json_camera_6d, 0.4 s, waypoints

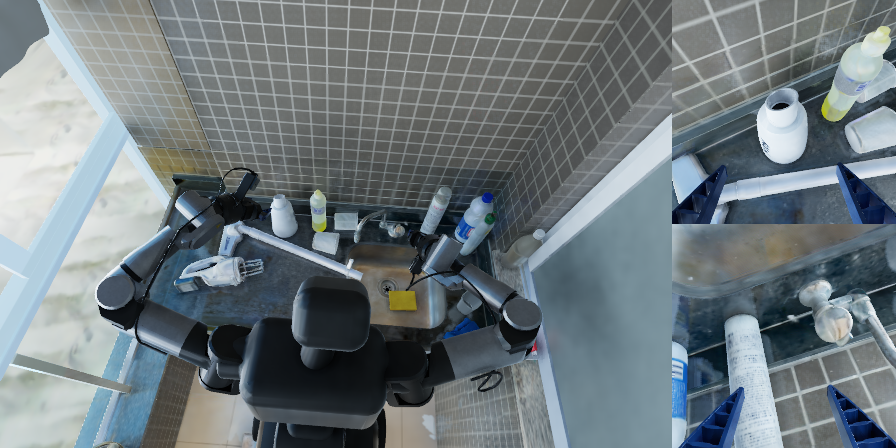R 303 40 1278, 3 -18 98, -93 -37 -4, 61. L -256 -63 1193, 35 -17 92, 87 43 -25, 78. Camera 1468, 1 -52 -86
{"right": {"position": [0.303, 0.040, 1.278], "rotation": [-0.369, 0.913, 0.177, -0.929, -0.367, -0.042], "gripper": 0.061}, "left": {"position": [-0.256, -0.063, 1.193], "rotation": [0.353, -0.886, -0.301, 0.868, 0.430, -0.247], "gripper": 0.078}}

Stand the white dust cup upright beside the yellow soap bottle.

{"done": true}
